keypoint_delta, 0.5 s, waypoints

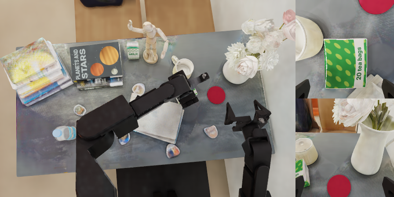R 347 787 104, -9 36 93, 100 0 9, 99. L 153 883 177, 25 96 12, 43 0 -90, 91. Camera 1002, 0 99 16, 100 0 0

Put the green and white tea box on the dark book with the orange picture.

R500500500 L515561508495501502501501495
